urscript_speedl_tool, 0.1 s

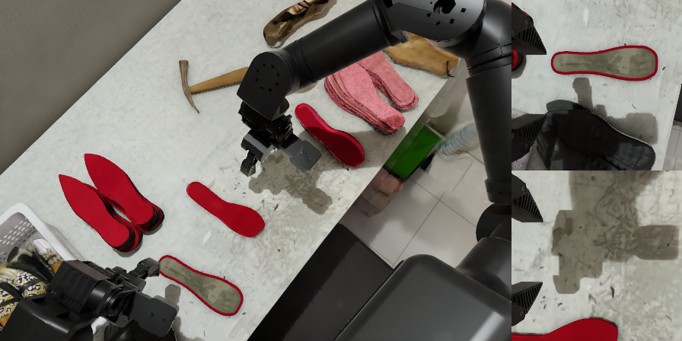R 14 881 264, -1 100 1, -63 1 -78, 74. L -233 795 -49, 0 100 0, -46 0 -89, 74. Camera 958, 0 97 25, 100 0 0

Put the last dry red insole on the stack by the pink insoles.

speedl(in_tool([-0.041, 0.167, 0.001, -0.03, 0.01, -0.15]), a=5) # right
rq_move(80) # right
speedl(in_tool([0.000, 0.000, 0.000, 0.00, 0.00, 0.00]), a=5) # left
rq_move(80) # left
